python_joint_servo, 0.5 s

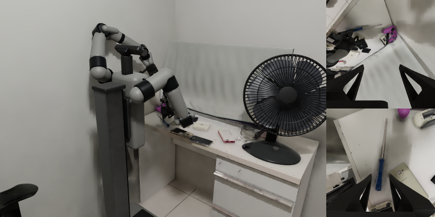R joints -18 18 -50 -121 -10 79 -38, 400 82 56, 19 44 -88, 93 -37 1, 44. L joints -143 37 -128 -103 -61 -32 -2, 396 169 330, 55 3 -84, 47 82 33, 89. Camera -835 -954 715, 71 61 -34, 65 -76 0
right.servo_j([-0.323, 0.317, -0.869, -2.115, -0.178, 1.378, -0.664])
right.gripper.move(0.044)
left.servo_j([-2.504, 0.652, -2.226, -1.797, -1.059, -0.558, -0.032])
left.gripper.move(0.089)

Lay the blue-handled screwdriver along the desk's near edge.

right.servo_j([-0.291, 0.250, -0.861, -2.066, -0.196, 1.393, -0.626])
right.gripper.move(0.045)
